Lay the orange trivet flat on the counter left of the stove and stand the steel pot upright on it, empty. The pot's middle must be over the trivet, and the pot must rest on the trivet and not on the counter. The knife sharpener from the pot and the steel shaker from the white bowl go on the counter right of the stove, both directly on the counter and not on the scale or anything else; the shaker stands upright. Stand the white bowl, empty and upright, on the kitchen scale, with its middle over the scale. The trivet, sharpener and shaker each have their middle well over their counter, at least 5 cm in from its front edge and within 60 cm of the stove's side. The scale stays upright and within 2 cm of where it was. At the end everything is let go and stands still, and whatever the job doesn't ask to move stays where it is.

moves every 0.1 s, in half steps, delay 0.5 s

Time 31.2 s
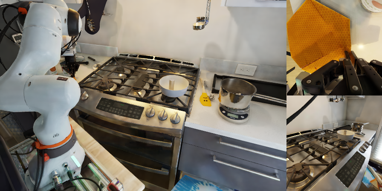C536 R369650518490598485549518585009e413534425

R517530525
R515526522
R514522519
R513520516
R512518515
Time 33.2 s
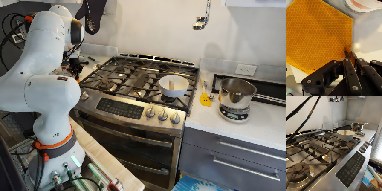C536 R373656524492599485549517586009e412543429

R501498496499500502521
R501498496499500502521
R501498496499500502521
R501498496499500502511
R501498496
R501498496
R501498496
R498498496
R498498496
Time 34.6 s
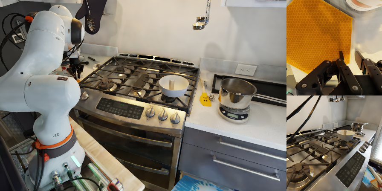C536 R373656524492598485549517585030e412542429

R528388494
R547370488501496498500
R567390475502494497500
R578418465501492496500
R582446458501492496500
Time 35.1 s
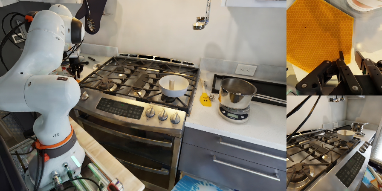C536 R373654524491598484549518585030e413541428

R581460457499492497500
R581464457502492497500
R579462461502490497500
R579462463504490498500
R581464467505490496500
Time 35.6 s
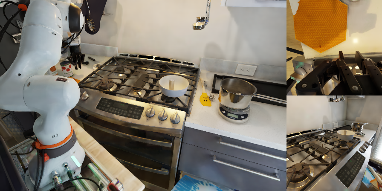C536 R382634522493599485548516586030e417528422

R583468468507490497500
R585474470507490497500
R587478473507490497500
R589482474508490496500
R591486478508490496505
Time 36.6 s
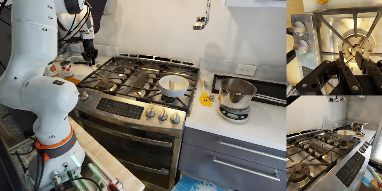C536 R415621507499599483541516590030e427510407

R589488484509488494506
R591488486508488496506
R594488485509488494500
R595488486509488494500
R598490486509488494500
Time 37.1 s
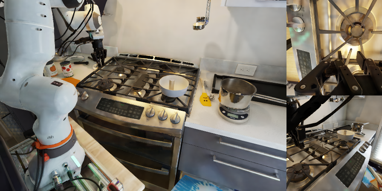C536 R433620500502599484538514591036e429505400

R598488486510488492500
R600488487508488491505
R600488487508488491505
R600488487507486490500
R600488487507486490500
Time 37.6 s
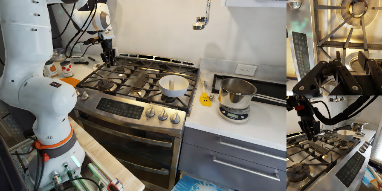C536 R449618494504599486535512593042e432502395

R601488488507486490500
R601488488508486491500
R603488489508486488505
R603488489508486488505
R601486488507486490500
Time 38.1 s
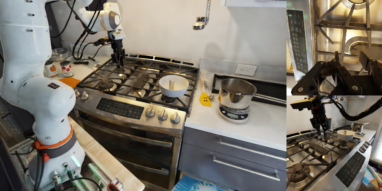C536 R468617487506599487531510595047e434500390

R601486488507486490500
R604486487507486490500
R604486487505486489500
R604488487505486489506
R605488490505486489506
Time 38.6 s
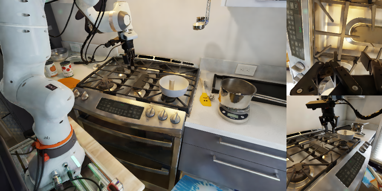C536 R484615482509599489528508596052e437499387

R606486491505486489500
R608486492505486489500
R611486492505486489500
R611484494505486489500
R615488496503486488505
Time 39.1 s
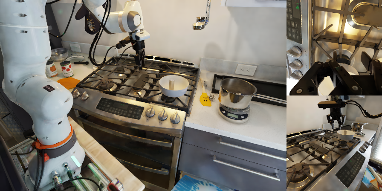C536 R501614475511599491524506597056e440498385

R615494499503486488505
R617500500503486488500
R609522505502488489500
R596538510501488491500
R583548516501490491500
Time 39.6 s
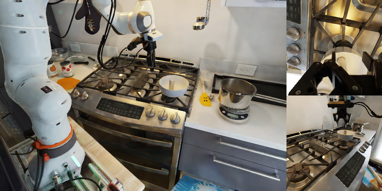C536 R517612468514599494519503598058e443498383

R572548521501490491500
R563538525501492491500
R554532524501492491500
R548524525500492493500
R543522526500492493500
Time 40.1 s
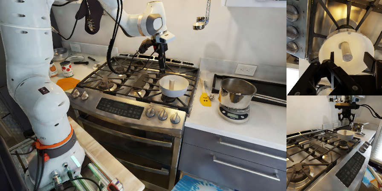C536 R533614462517598496516502599063e448500384

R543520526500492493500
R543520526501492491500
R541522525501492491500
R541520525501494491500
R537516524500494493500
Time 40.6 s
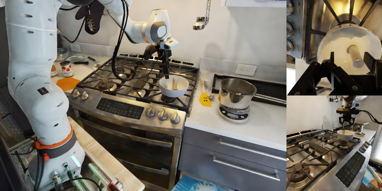C536 R537621461517598496515502599063e451503386

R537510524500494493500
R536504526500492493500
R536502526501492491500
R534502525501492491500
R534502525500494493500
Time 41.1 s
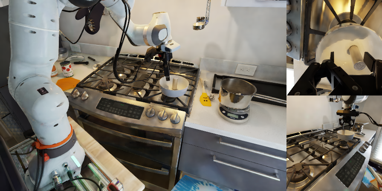C536 R538624461517598496515501599063e453504387

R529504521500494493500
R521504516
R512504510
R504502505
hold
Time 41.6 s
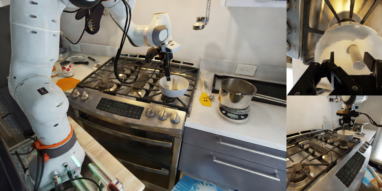C536 R539624462518598497514501599063e453505388

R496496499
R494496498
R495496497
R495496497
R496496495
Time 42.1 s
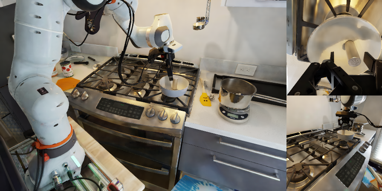C536 R543625465521598497512501599063e455507390

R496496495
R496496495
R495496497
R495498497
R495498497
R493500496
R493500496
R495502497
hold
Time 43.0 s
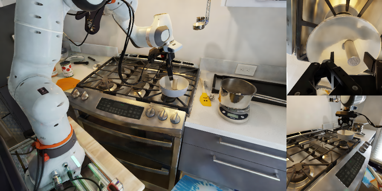C536 R543625465521598497512501599063e455507390

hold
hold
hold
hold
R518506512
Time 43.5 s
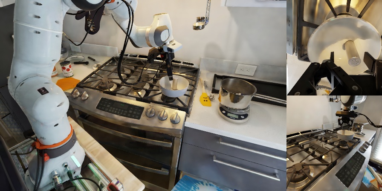C536 R542625464521598497512501599063e455507390

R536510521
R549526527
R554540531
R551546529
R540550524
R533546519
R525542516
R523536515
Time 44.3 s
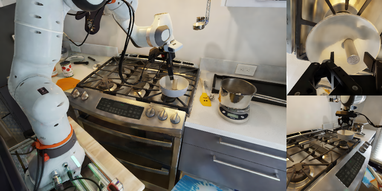C536 R545625466522598497512500599063e456508391

R522532514
R520530513
R520530513
R521530512
R521524512
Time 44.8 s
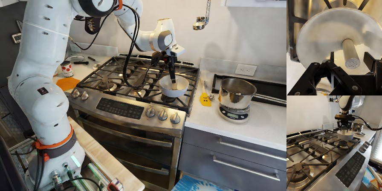C536 R547632467521598496512501599063e459512394

R521520512
R521514512
R520512513
R518512512
R518512512
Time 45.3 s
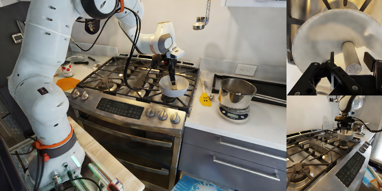C536 R547635467521598496512501599063e460513395

R518512509
R512510508
R506506506
R499502504
R495498504
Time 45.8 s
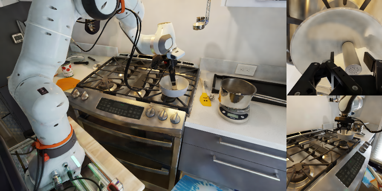C536 R548636467521598496512501599063e461514396

R493496503
R494496501
R495498497
R496498495
R496498495
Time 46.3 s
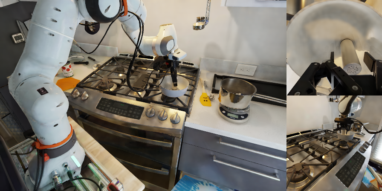C536 R551637468522598496512501599063e462516397

R496498495
R495498497
R495498497
R495498497499500502460
R495498497499500502460
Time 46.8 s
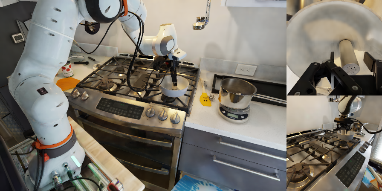C536 R550637469521598497512500599063e463516397

R498498496499500502460
R498498496499500502460
R498498496499502502461
R498498496499502502469
R497498498500500500469
R497498498500500500469
R497498498
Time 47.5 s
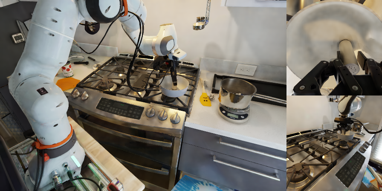C536 R550637469521598497512500599035e463516397

hold
hold
hold
R500476500
R502454501
R500414500
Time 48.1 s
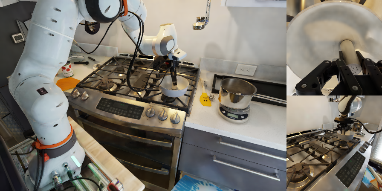C536 R550637469520598497512500599031e463516397

R500384500
R500386500
R502400501
R502442504
R506476506
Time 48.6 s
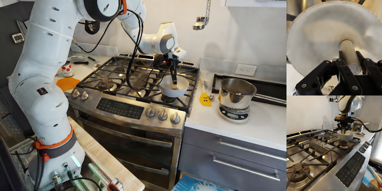C536 R550634468521598497512500599031e461514395

R507500507
R509510508
R510510507
R509510508
R511508509
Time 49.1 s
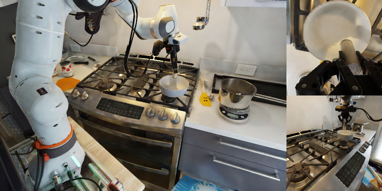C536 R549615468521598497512500599031e456508390

R511506509
R511502509
R507500507
R505500503
hold
hold
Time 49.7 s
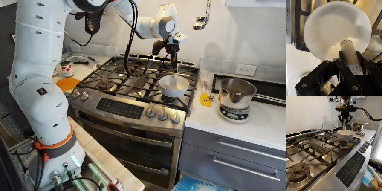C536 R549616467520598497512501599031e456508390

hold
hold
hold
hold
R518500476
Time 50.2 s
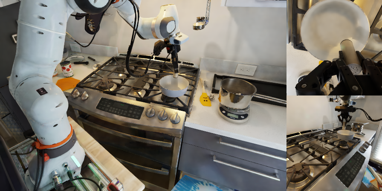C536 R550616469521598497512500599031e458509391

R535500454
R545502443
R554502433
R555504431
R554506433
R558508430
R559510431
R561510432
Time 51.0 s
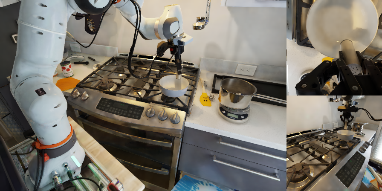C536 R555616463520598497512501599031e459509389

R561522437
R561534440
R558542445
R550562456
R544576466
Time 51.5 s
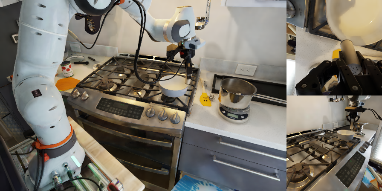C536 R565616449519598496512502599031e463509385

R537584476
R532588485
R527584489
R524574492
R522562495
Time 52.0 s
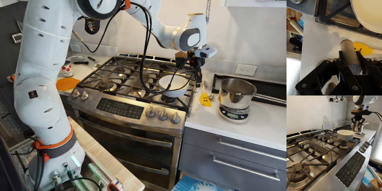C536 R575623437518598496512501599031e468512383

R520538499
R519530500
R519524500502500494490
R517524499
R514520500
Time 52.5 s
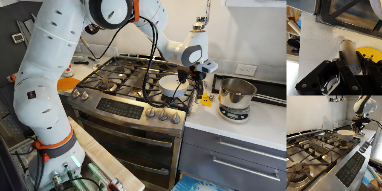C536 R577639433518598496512501599031e474518385

R514520500
R513518502
R513520502
R513520502
R513518502
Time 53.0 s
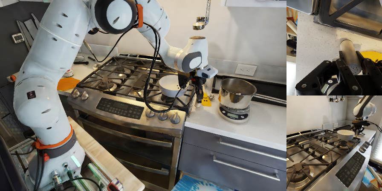C536 R578645432518598497512501599031e476521386

R514512500
R514506500502500494490
R513502499502500494490
R512502500
R512502500
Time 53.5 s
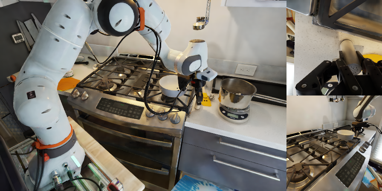C536 R579649433518598497512501599031e477523387

R507502500
R503502499
hold
hold
R494500501
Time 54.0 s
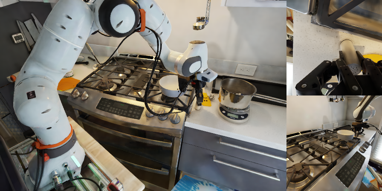C536 R580649433519598497512500599031e478524387

R496500499
R496500499
R497500498
R497500498
R497500498
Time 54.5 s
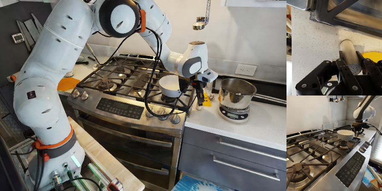C536 R581649433521598498512500599031e478524387

R497500498
R497500498500500500524
R497500498500500500525
R497500498500500500524
R498498499500500500516
R500496500500500500506
R502494501
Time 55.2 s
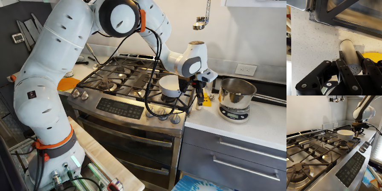C536 R581649433521598497512500599031e478524387

R502494501
R502494501
R502496501
hold
hold
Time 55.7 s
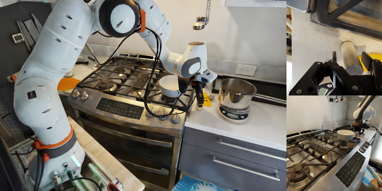C536 R580650432520598497512500599055e478524387

hold
R496460499498504499500
R494420498498508496500
R489380498498512496500
R481358492496516495500
R484350485495516497500
R489354476493518496500
R517390463493516496500
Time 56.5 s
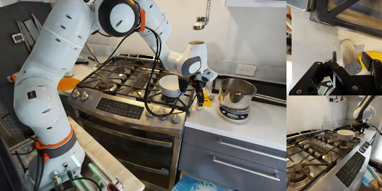C536 R581646433522598498512499599055e476522387

R541424455492516495500
R561454454492514495500
R579476456492514495500
R590488461493512496500
R601494463493512496500
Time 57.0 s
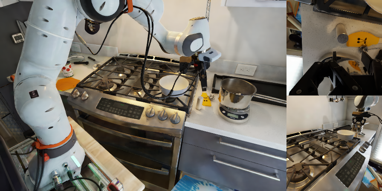C536 R582619433526597496521498598055e469513384

R608498463493512496500
R610498464495512497500
R610498467495510497500
R605508471495510497495
R597516476497508498495
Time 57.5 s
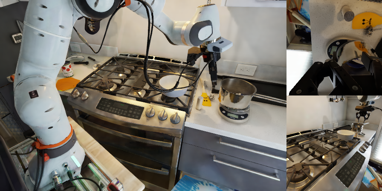C536 R591610425529596493528499596055e469512382

R584522481496506499500
R574524486
R562522490497504501500
R547526495
R535530497
